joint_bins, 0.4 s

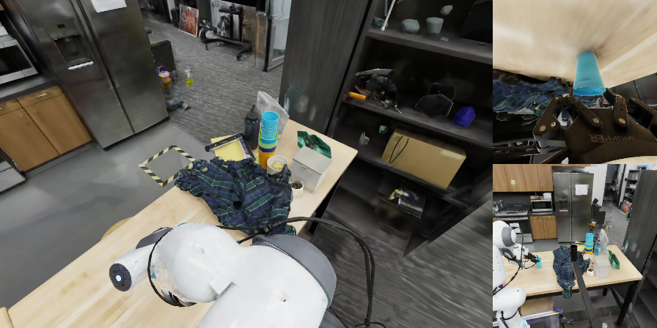R joints -4 12 -1 -131 -78 139 127, 564 -152 98, 27 -66 -71, 93 37 0, 73. Camera 142 37 904, 40 -56 -73, -80 -59 1

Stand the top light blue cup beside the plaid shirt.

128 128 128 127 128 128 128 255
